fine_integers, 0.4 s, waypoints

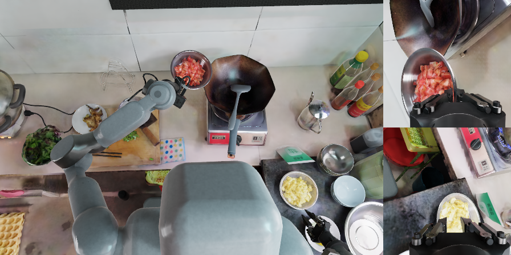R 89 -468 155, 69 13 -71, 70 -35 62, 27. L 618 0 296, 60 -29 -75, -58 49 -65, 7. Camera 8 1 1255, 40 -3 -92, -4 -100 1
8891,-46764,15473,21296,15522,9743,2689,61771,-35,29583,-11562,23183,-7845,726

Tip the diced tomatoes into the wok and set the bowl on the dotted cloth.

8900,-46756,15480,21301,15547,9735,2788,67378,-7090,30448,-8213,22203,-6787,0
